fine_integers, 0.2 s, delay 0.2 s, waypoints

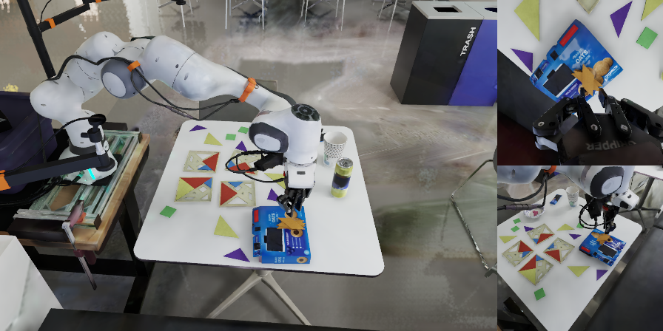R 725 -241 119, 0 0 -100, 70 71 0, 33. Camera 650 -979 920, -6 76 -65, 100 8 0
72479,-24142,11894,-11872,-29065,65,3293

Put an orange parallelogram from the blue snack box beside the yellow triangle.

72479,-24142,10894,-11993,-29017,15,3300
